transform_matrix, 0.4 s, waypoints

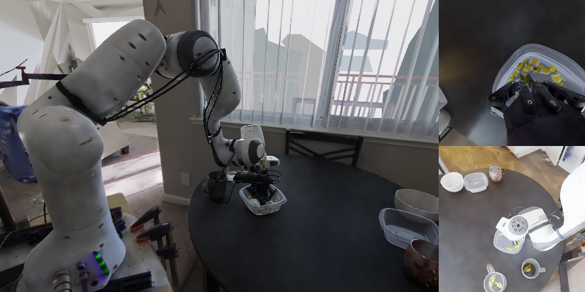R 621 16 18, 9 -24 -97, -30 92 -25, 15. Camera 21 -518 611, 53 76 -38, 82 -57 1
matrix: -0.949 -0.303 0.085 0.621 -0.315 0.919 -0.239 0.016 -0.006 -0.253 -0.967 0.018; gripper: 0.015

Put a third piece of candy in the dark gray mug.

matrix: -0.950 -0.302 0.075 0.615 -0.311 0.923 -0.227 0.024 -0.001 -0.239 -0.971 0.100; gripper: 0.000
